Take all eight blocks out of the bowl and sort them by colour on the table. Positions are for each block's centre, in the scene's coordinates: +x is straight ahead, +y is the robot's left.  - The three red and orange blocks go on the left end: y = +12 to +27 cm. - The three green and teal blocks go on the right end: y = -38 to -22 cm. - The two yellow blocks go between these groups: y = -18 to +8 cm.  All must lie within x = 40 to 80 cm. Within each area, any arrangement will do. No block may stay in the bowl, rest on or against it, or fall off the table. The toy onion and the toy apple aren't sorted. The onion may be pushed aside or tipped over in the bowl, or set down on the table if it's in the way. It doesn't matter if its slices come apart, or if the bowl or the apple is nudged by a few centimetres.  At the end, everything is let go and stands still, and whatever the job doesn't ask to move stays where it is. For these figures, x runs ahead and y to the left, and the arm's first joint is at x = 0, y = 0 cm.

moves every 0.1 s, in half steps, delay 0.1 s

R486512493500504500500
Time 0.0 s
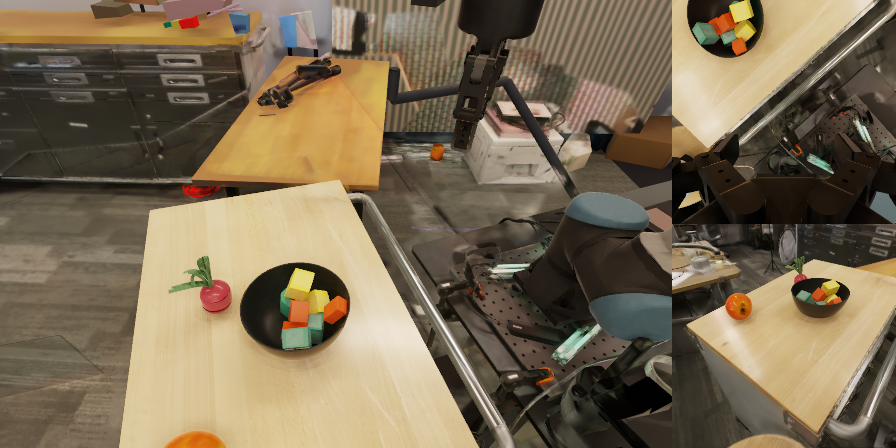C541 R539557356498600499542502591085

R474524486500508500500
R445552472502522499500
R427572463504534499500
R412588456506546498500
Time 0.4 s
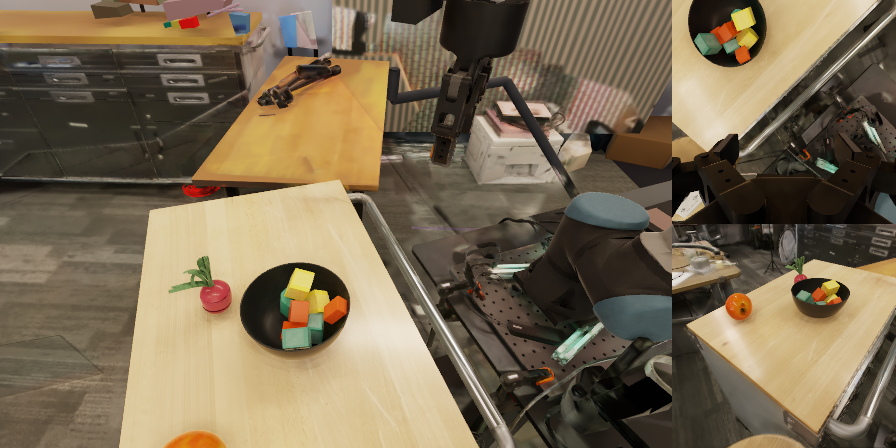C541 R531564352498600500552501585085

R411590454508552497500
R414590454507558496500
R414588454508560497500
R415586456508560497500
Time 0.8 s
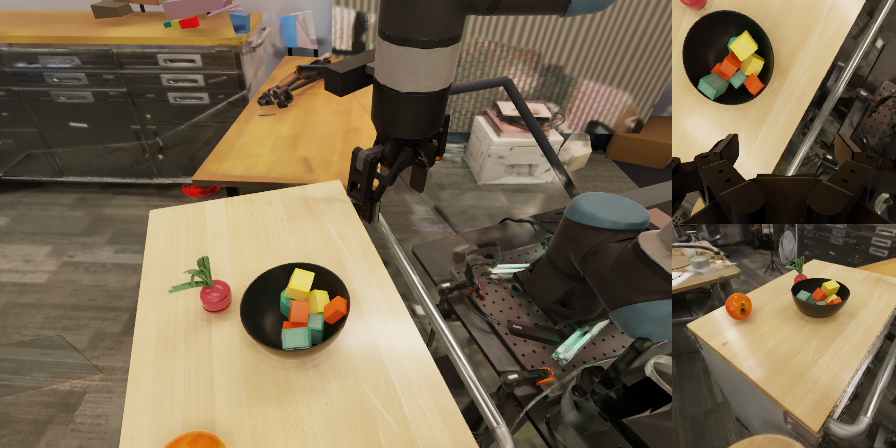C541 R515579344500600505579497562085

R412586456508558497500
R412586456506556498500
R410588452506556498500
R414588454506548498500
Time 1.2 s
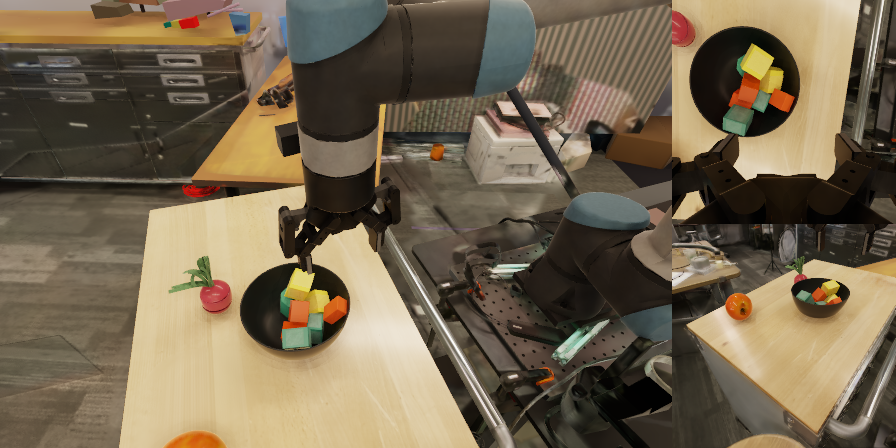C541 R496597335504600509597494525085

R415590456506542498500
R438574469504526499500
R459558479502514499500
R486530493
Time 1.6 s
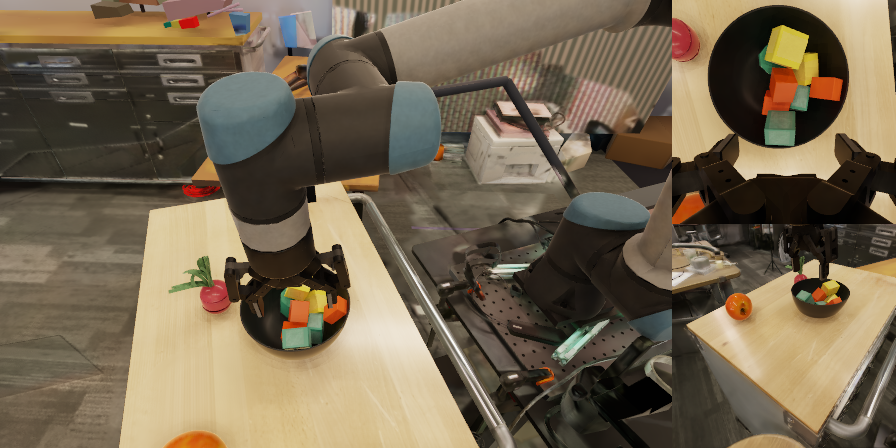C541 R486608330506599510599493509085

R495514496
hold
hold
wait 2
R503516501500500500468
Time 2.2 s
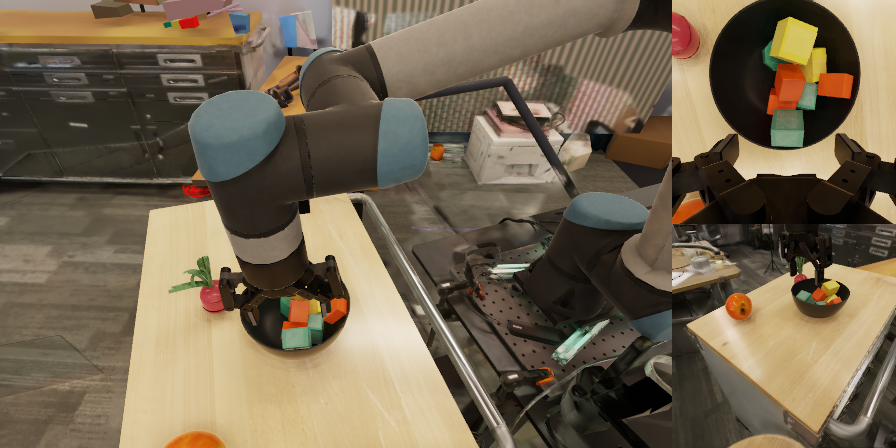C541 R485610329506599510599493509085

R503528501500500500468
R502542503500500500471
R503546505500500500486
R503542505
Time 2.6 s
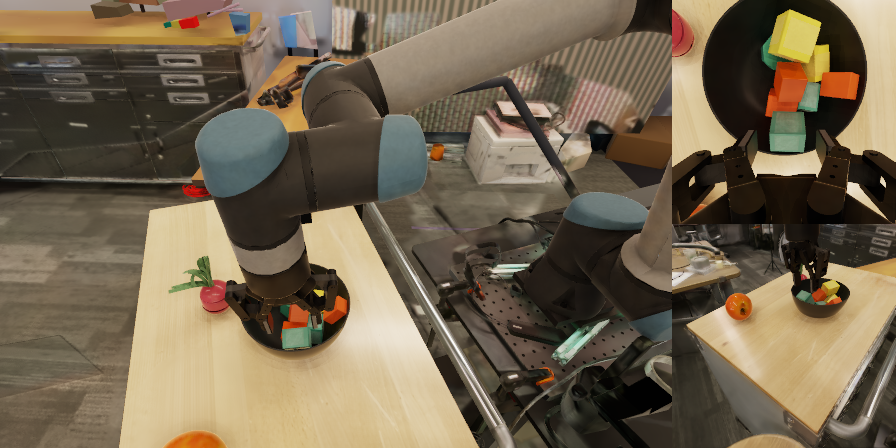C541 R485616329506599510599493509053

R503534505
R501526504
R502526506
R501516504
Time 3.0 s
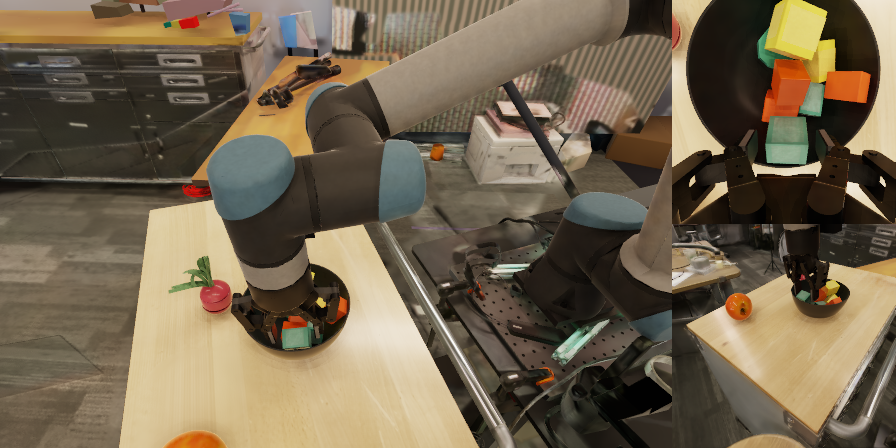C541 R486621330505599510599494509053

R501508504
R499502503
R499502503
R499502503
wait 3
R501502502500500500460
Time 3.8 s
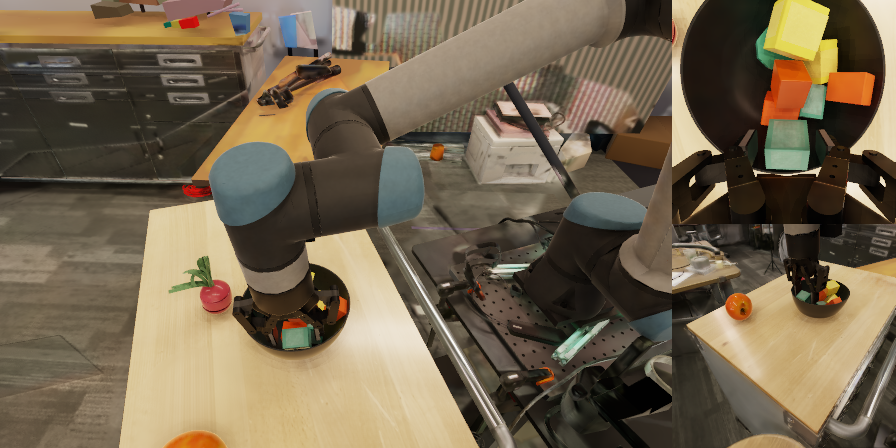C541 R486622330506599510599493509053

R501502502500500500460
R500500500500500500460
R498498501500500500465
R500498500500500500465
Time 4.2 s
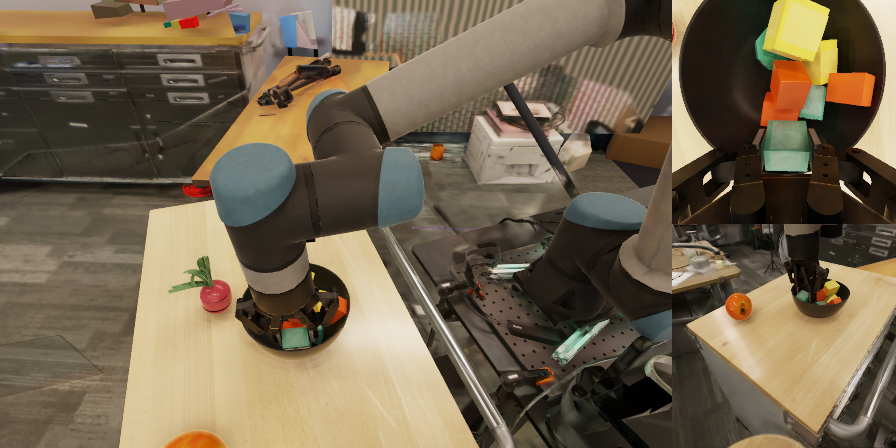C541 R486622330506599510599493509035

R500500500500500500465
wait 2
R500484500
R500470500
R497434509
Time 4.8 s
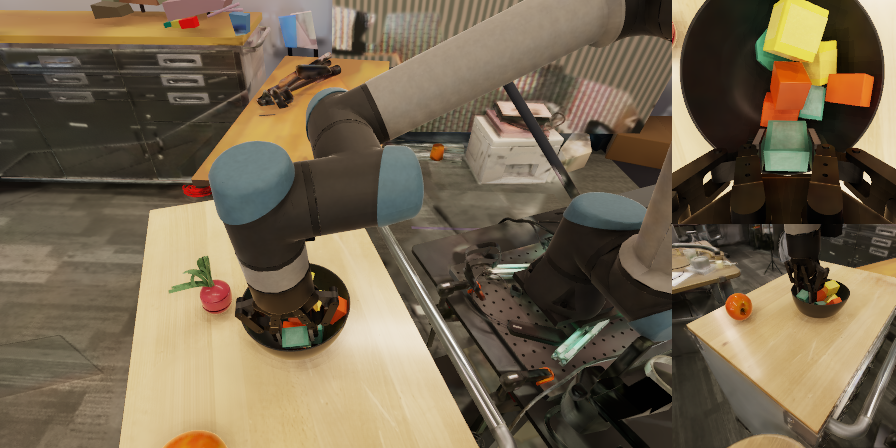C541 R486620330506599510599493509035

R493406519497500502490
R478408561489502502490
R469430593483504504490
R459472624479504505490
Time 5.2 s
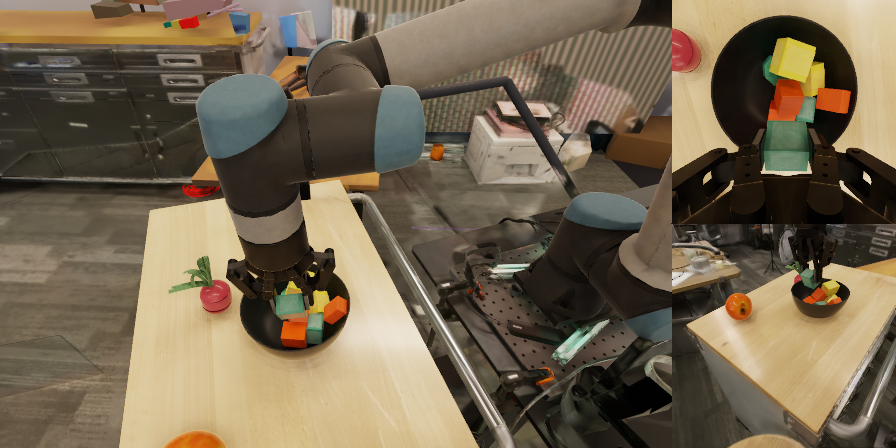C541 R483607340506600505599494508035

R456494631476504504490
R455516637473504503490
R454520635473506503490
R455524634472506505490
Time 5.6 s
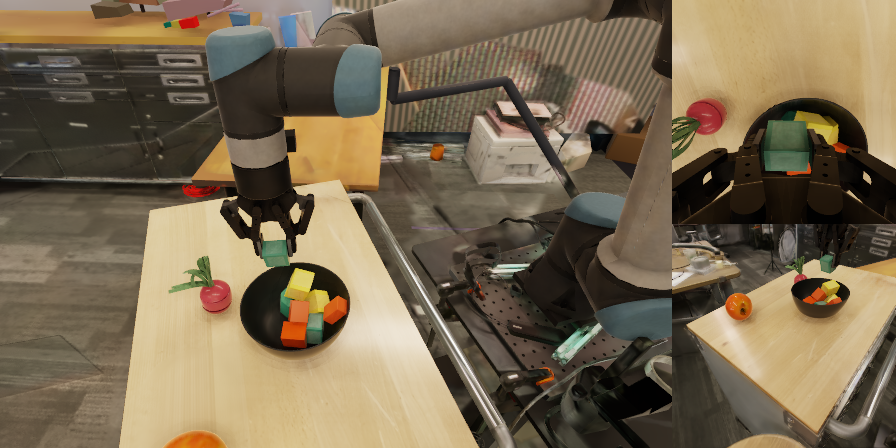C541 R475608364503599489600497506035

R455524634472506505490
R455530634473506503490
R455536634475506502490
R462562615478504503490
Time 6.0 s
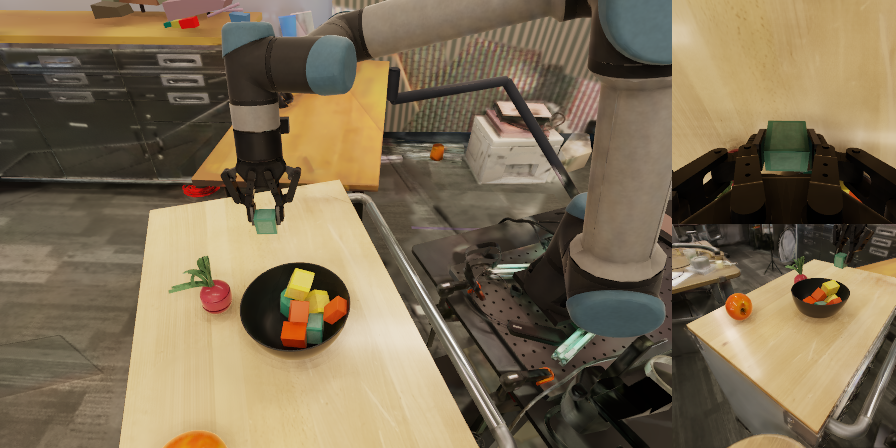C541 R466615391500596470600500502035

R468582599481502503490
R480584557488502501490
R490572528493502500490
R497544502
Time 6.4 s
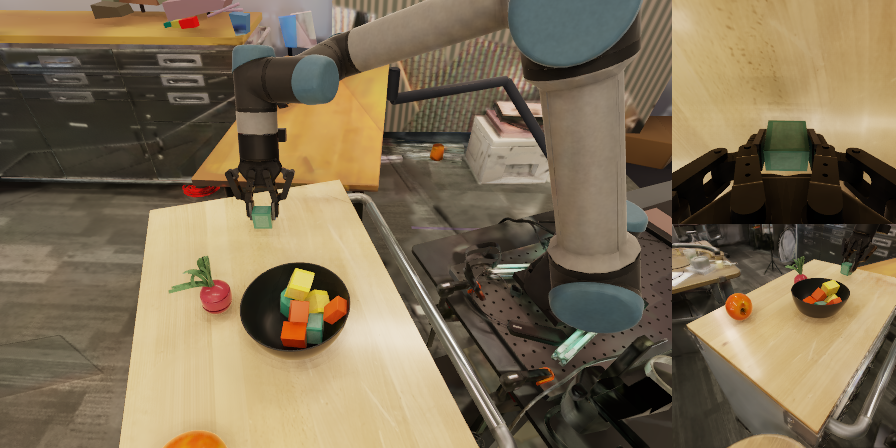C541 R462627401499593464600501501035

R498528501
R498510501
R500506500
hold
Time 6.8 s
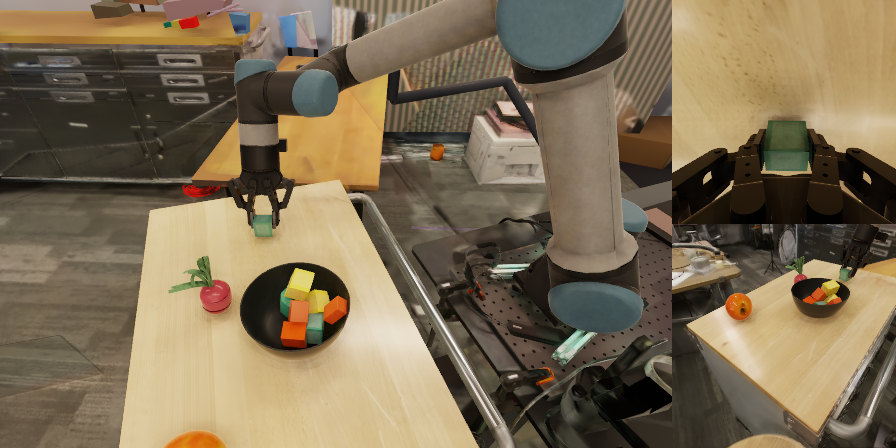C541 R462631402499593463600501501035

hold
R500502500500500500524
R500502500500500500524
R500502500500500500524
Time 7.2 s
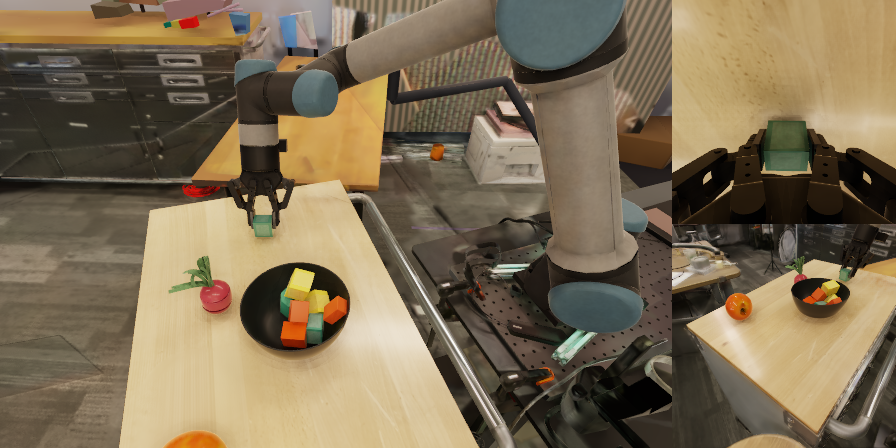C541 R462631402499593463600501501042

R500500500500500500517
R500500500500500500505
hold
hold
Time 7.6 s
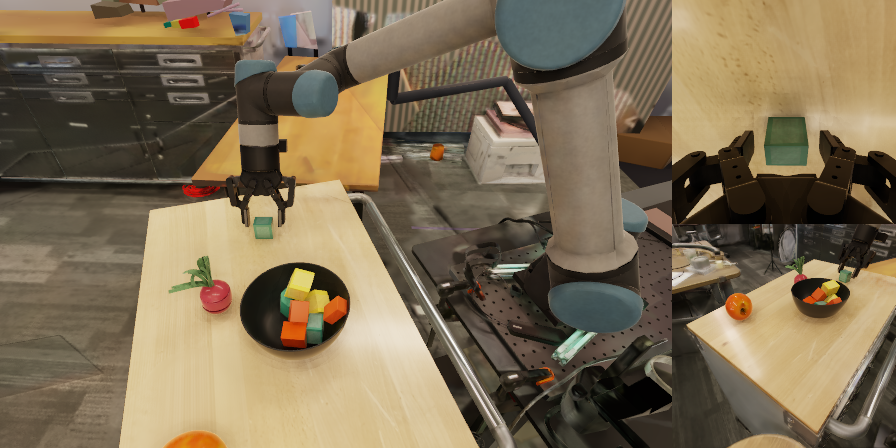C541 R462631402499593463600501501059

R501486504
R501470509
R514446493502502503500
R527430472505502504500
R545432434509506510500
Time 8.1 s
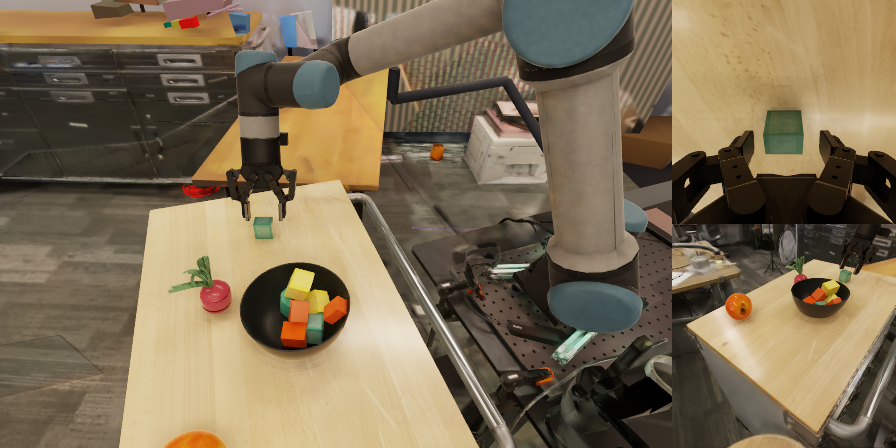C541 R466622399497593465600503500059

R551442408512508514500
R559458388514512517500
R558460386516512516500
R560468385517514518500
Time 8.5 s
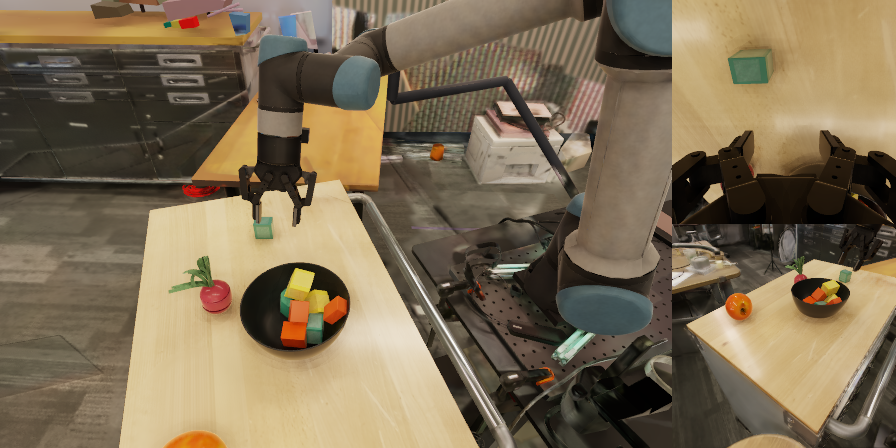C541 R475616382488595472599511494059

R558468386517512518500
R555472393515510514500
R550476399509508510500
R535490426506506506500
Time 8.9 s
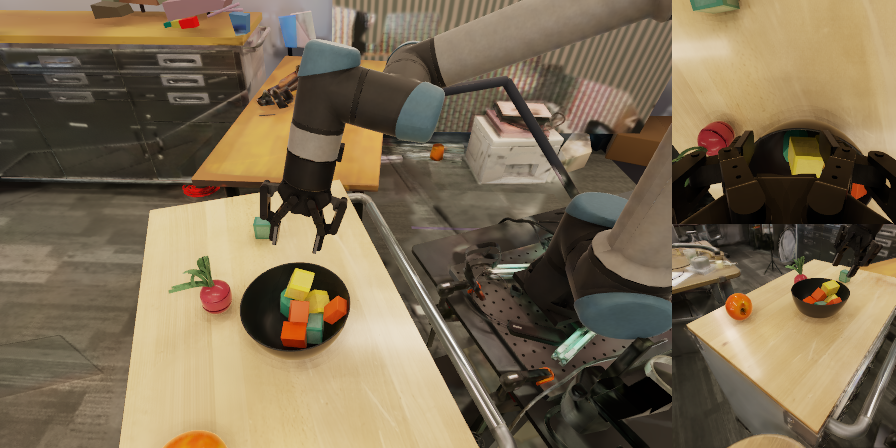C541 R485611362478596482597521488059

R521500449
R507502478
R503498491
R502496499
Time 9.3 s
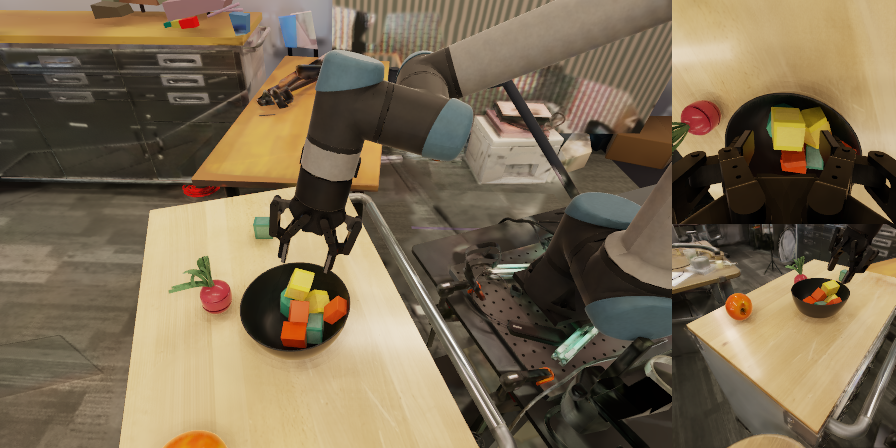C541 R487612356476596483597522487059

R502496499
R499494498
R499494498
R500496500
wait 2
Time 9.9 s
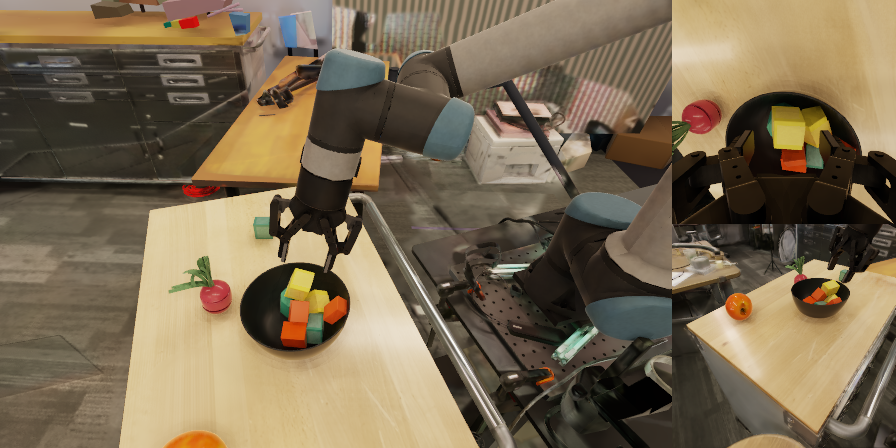C541 R488611356476596483597522487059

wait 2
R496510498
R495520496498502501500
R494530494
R494532494
R494532494
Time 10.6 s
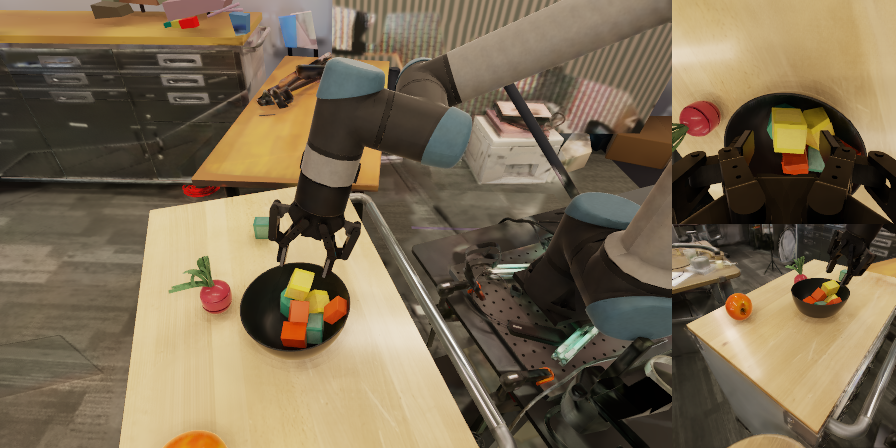C541 R486616355475595483596523486059

R494530494
R494526494
R495524496
R498518497
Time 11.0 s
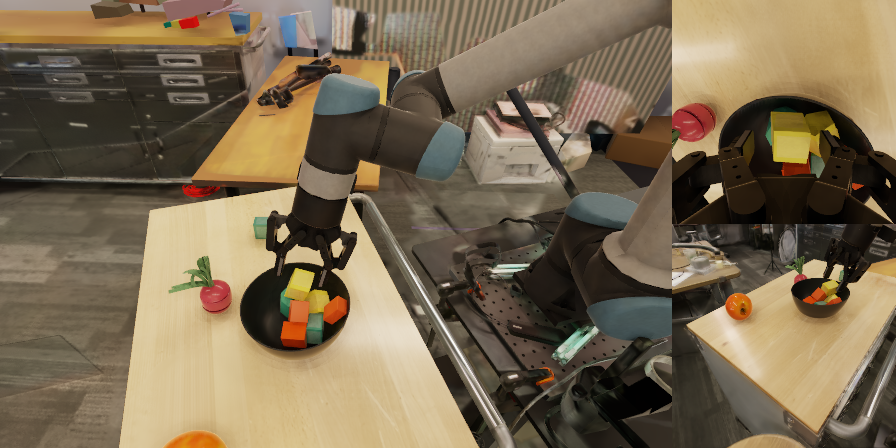C541 R485620355475595483596523486059

R501512497
R501506497
R502504499
R502504499
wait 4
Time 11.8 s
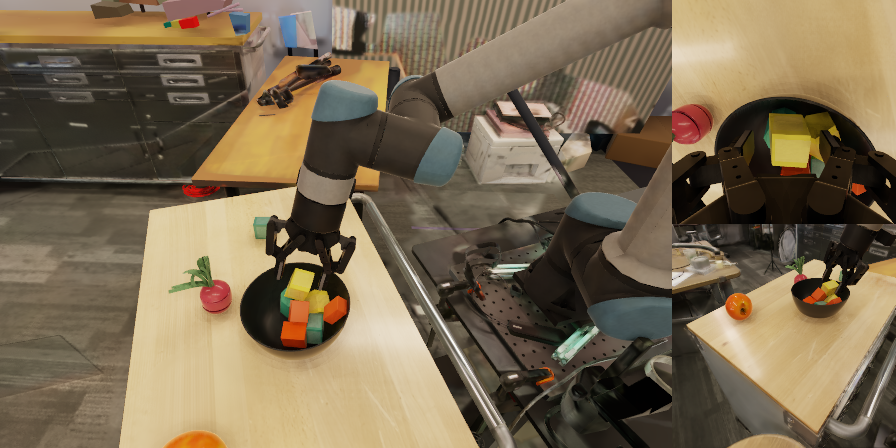C541 R485620355475595483596522486059

R500502500500500500460
R500502500500500500460
R500502500500500500460
R500500500500500500460
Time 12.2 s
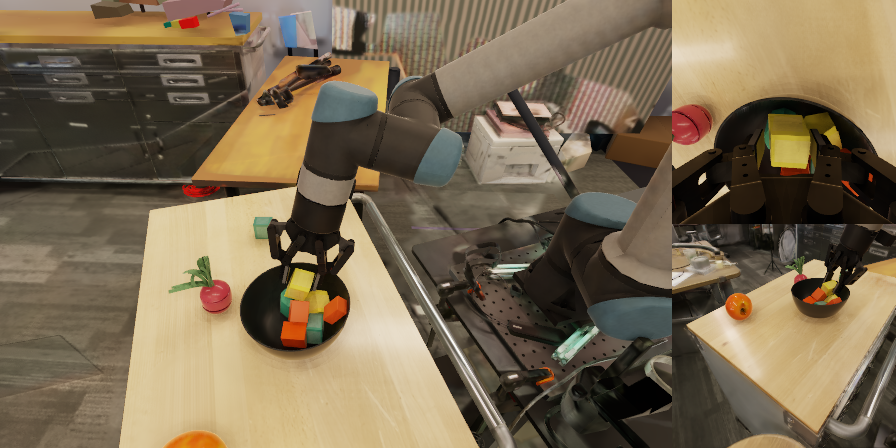C541 R485621354475595483597522486030

R500500500500500500470
R500500500500500500470
R500500500500500500470
R500486500
R500472500
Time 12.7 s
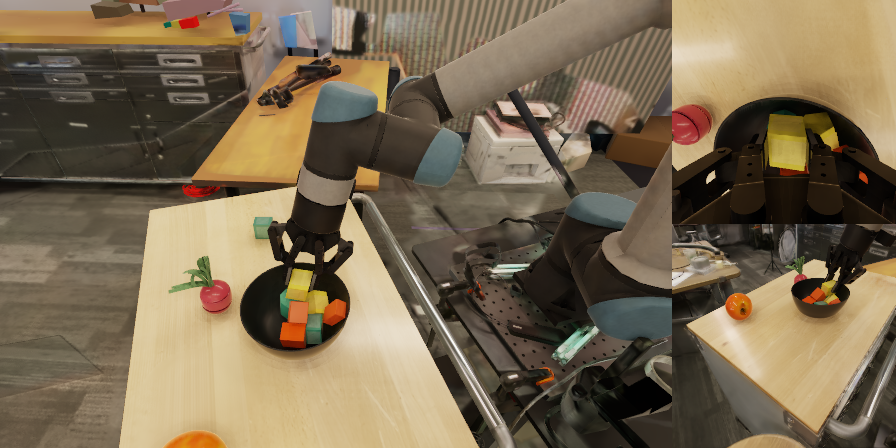C541 R485621354476595483597522486030

R501442519
R504420538
R508422577497496499490
R512438600493494497490
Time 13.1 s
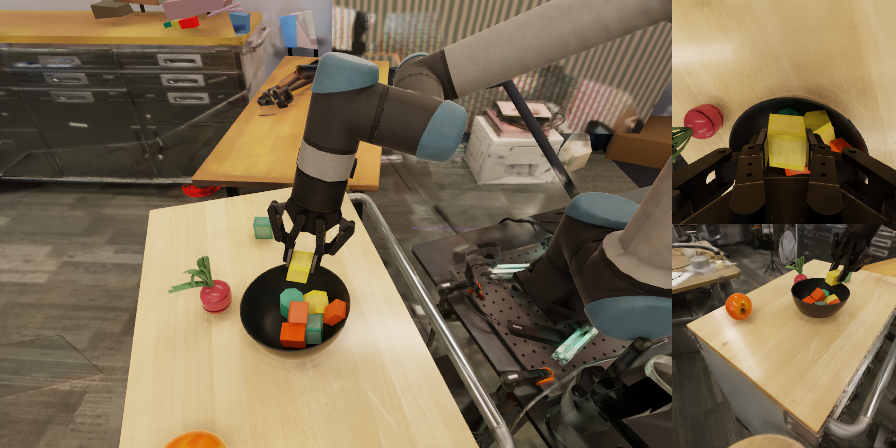C541 R486609360477596482597521487030

R511498601491492497490
R509542581491492497490
R504594548492492498490
R502610528493494497490
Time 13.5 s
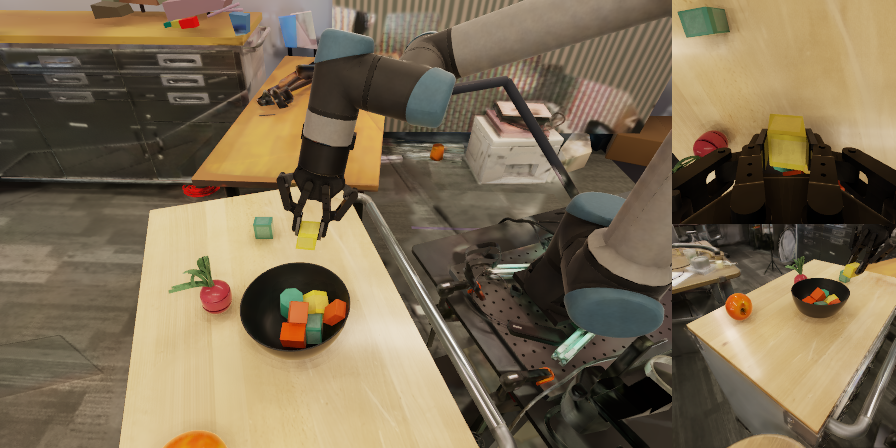C541 R488615376480595476598518491030

R500596510
R499568506
R498536501
R498524501
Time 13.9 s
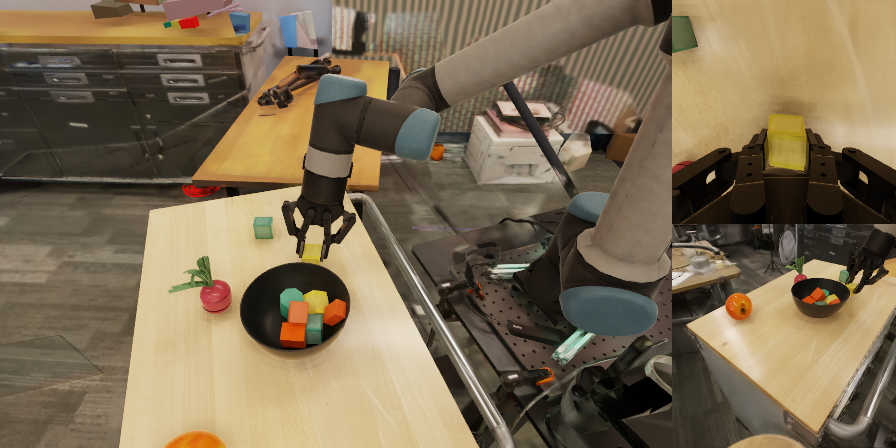C541 R488630377482595474598517492030

R498508501
R498504501
hold
hold
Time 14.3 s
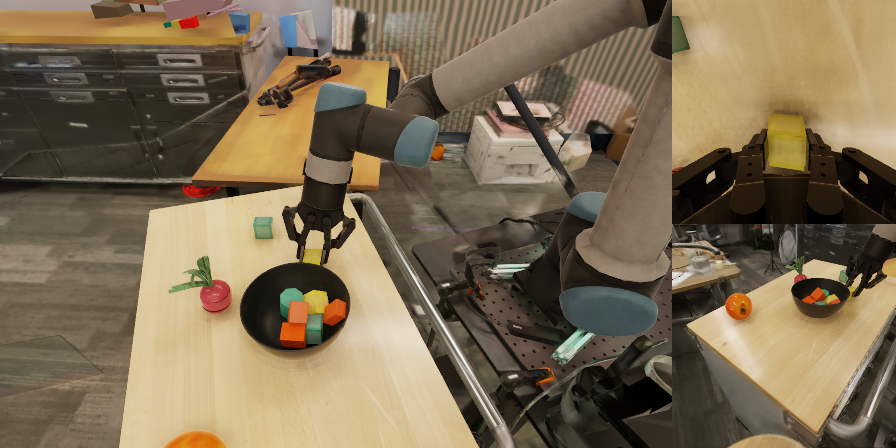C541 R488631377482595474598517492030

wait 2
R498498501498500501519
R500498500500500500519
R501500502500500500519
R501500502500500500511
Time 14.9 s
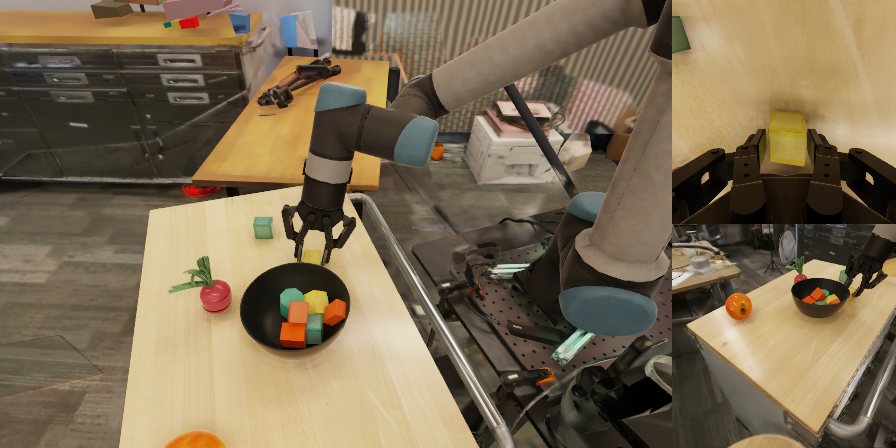C541 R488631377482595474598517492049

hold
hold
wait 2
R502482503
R503464505
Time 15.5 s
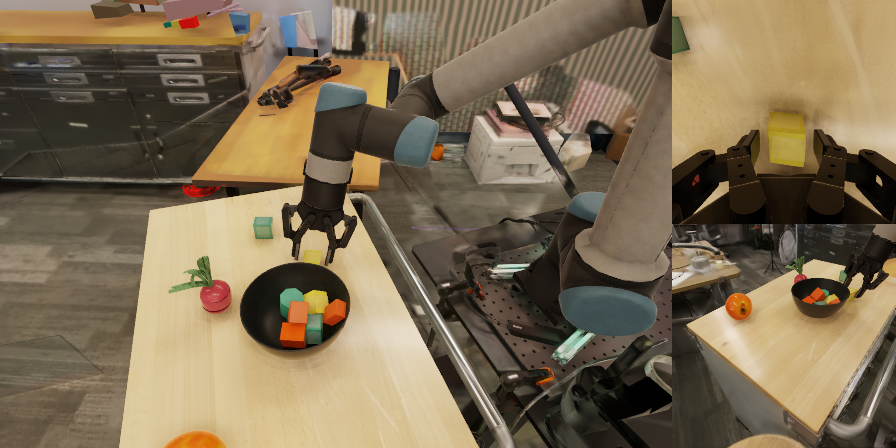C541 R489630377482595473598517492049

R507432496507500500500
R505414482516498499500
R501420444529496497500
R495438414538496496500
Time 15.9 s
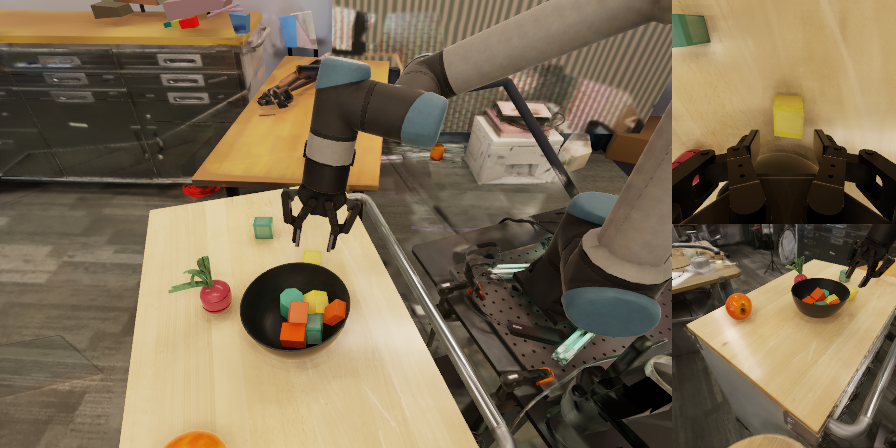C541 R489617374483597482598516494049

R492466387545496496500
R490478381548494496500
R488494382543494495500
R488496385537496497500
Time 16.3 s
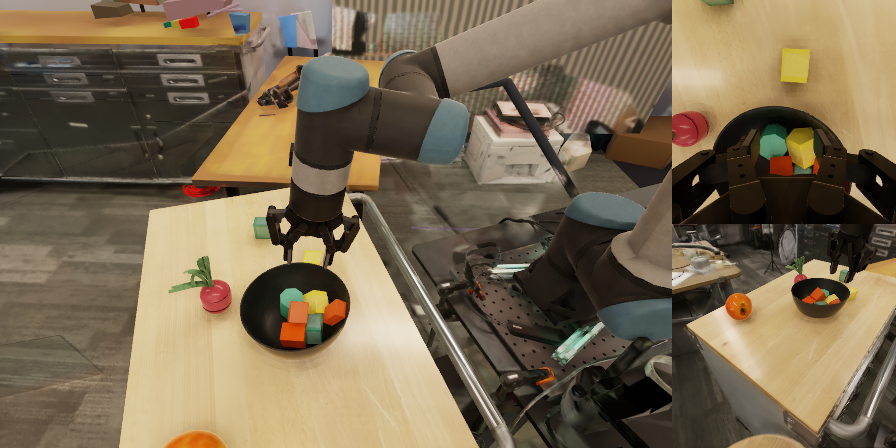C541 R488612351486598512599514503049

R488506419521498498500
R492514445509500499500
R495512479
R498506489
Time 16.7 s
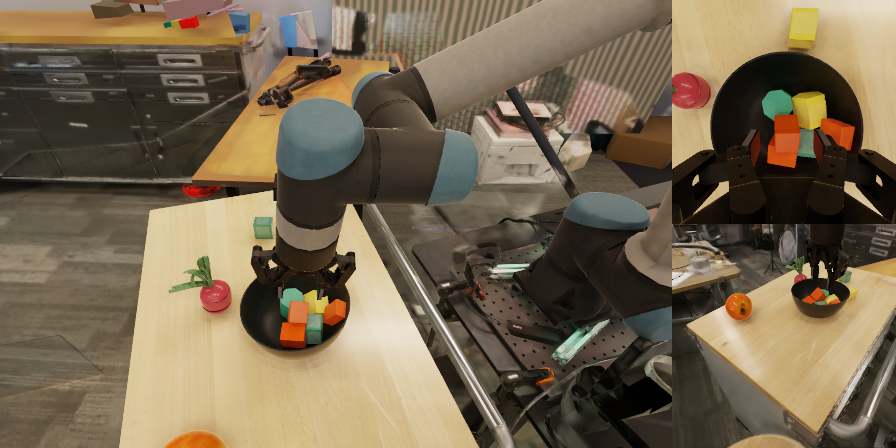C541 R486614341487597519599513504049

hold
hold
R498512501
R497520502
R496528505
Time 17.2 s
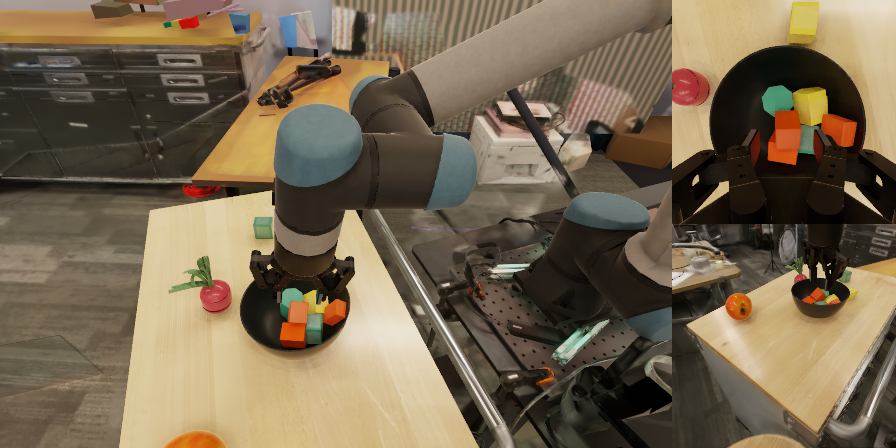C541 R486615342486597519599513504049

R496530505
R497530507
R496528505
R497524507
